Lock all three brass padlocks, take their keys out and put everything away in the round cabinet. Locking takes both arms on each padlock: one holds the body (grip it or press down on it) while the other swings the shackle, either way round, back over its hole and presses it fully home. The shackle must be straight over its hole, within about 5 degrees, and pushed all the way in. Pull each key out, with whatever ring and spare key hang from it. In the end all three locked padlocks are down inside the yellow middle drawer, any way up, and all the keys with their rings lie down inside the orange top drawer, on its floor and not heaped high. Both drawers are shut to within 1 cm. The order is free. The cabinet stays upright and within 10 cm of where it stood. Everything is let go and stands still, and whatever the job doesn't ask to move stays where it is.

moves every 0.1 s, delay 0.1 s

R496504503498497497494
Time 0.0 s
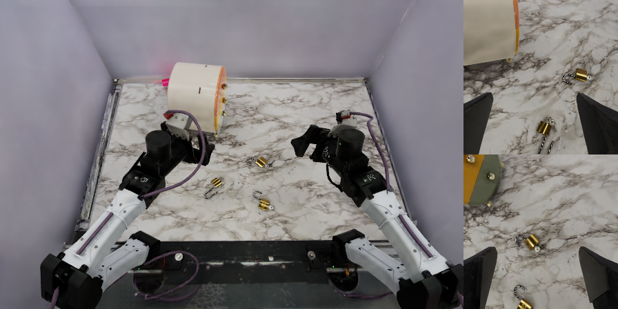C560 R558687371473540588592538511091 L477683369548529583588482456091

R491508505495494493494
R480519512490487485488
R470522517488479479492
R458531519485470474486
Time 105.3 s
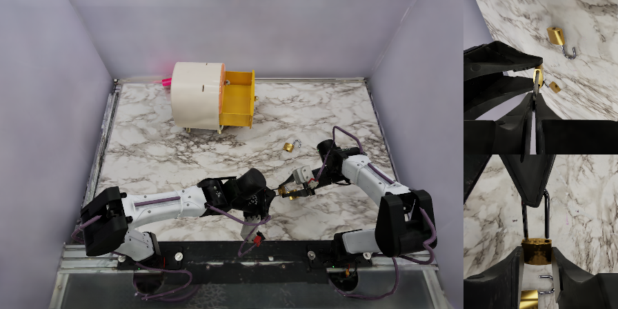C560 R539713339410538481470475592031 L533706332572569508430571506004

L501501502
L502502502
L505505504
L508506506
R499498501 L510508507
R497497500 L512508508
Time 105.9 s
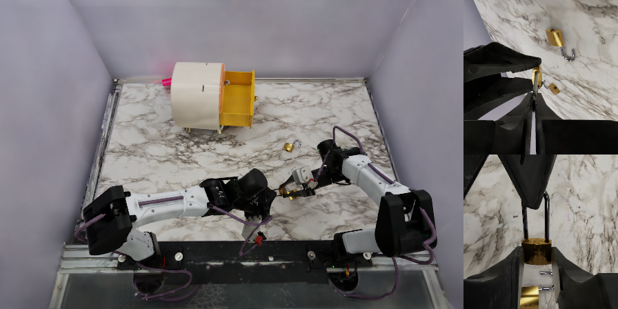C560 R540714339411541481469476592031 L534708332571570508430571506004

R496496500500500503490 L512507509
R495494499500500504490 L512507509
R493492498499500505490 L512506508
R492490496498500507490 L511505507
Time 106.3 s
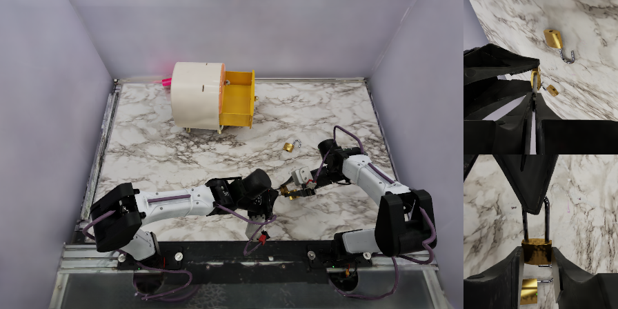C560 R542716340413545483469475592031 L536711334570571509429570505004

R490488494497499508490 L510503506
R489486493496499509490 L509502504
R488485493496499510490 L507501504
R488485492496499510490 L507501504
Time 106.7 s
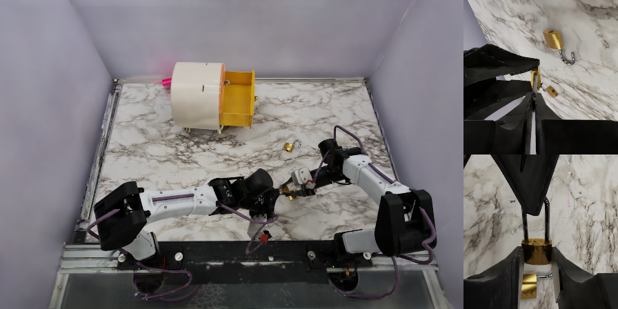C560 R543717341414548484469474591031 L537712334570571509429570505004

R487484492496499510490 L507501504
R487484492496499510490 L507501503
R487484492496499511490 L507500503
R487484492496499511490 L507500503
R487484492496499511490 L507500504
R487484492496499511490 L507500503
R487484492496499511490 L507501504
R487484492496499511490 L508502504
R487484492496499511490 L510503505
R487484492496499511490 L512505506
R487484492496499511490 L512505507
R485483491495499512490 L511505506
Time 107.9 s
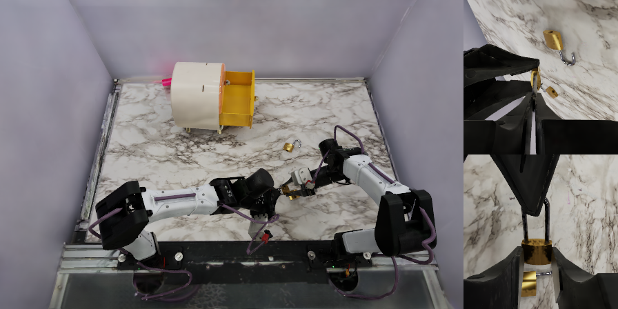C560 R543718342414549485469474591031 L538712335570571509429570504004

R484481490495498513490 L510504505
R483481489495498513490 L509503504
R483480489494498514490 L507500503
R483479489495498514490 L505498502
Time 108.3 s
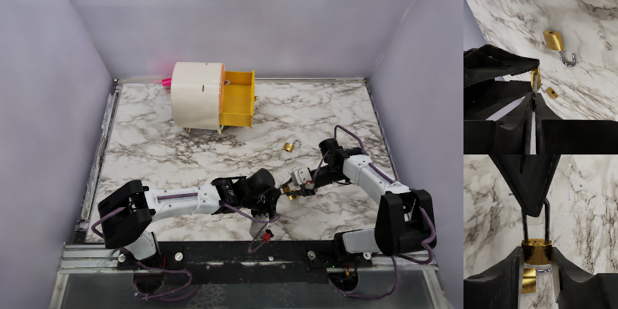C560 R544718342415551485468474591031 L538713335570571509429570504004

R483479489494498514490 L500494499
R483479489494498514490 L495490496
R483479489494498514490 L490485493
R483479489494498514490 L485481490
R485482490495498512490 L483481489
R490486492496499509490 L484483490
R494490496498500506490 L488488494
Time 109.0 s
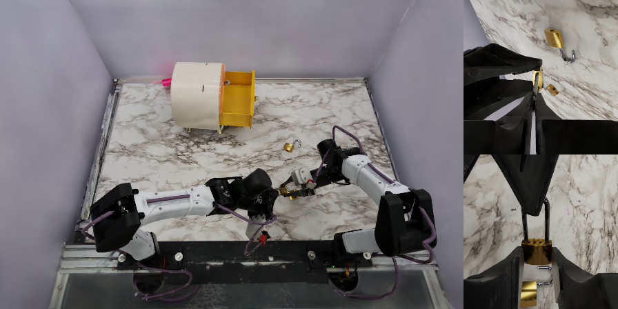C560 R540715340412543482469475591031 L535709333570571509429570505004

R498494499499501503490 L491491496
R500498501 L494495498
L495496499
L495497499
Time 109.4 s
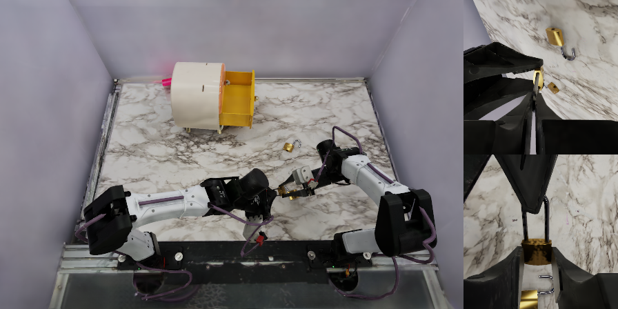C560 R539713339410538481470475592030 L534707332571570508429571505004

L495497499
R501501502 L495497499
R501502502 L497499500
R501502502 L498501500
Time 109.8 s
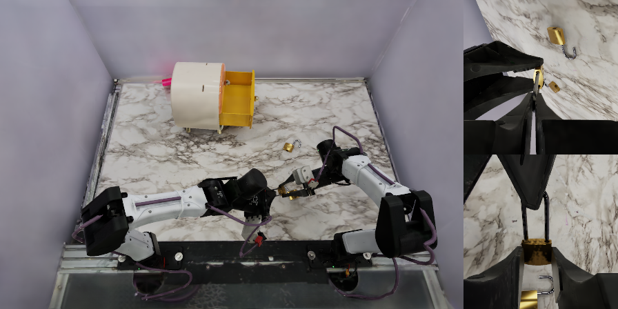C560 R539713339410538481470475592030 L533706332572569508430571505004

R501502502 L499502501
R501503502 L499502501
R501502502 L499502501
R501502502 L499502501
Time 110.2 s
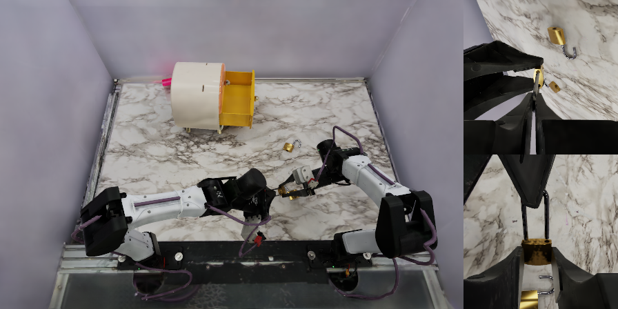C560 R539713339409538481470475592030 L533706332572569508430572505004

R501502501
R501502501
R501502501
R501502501
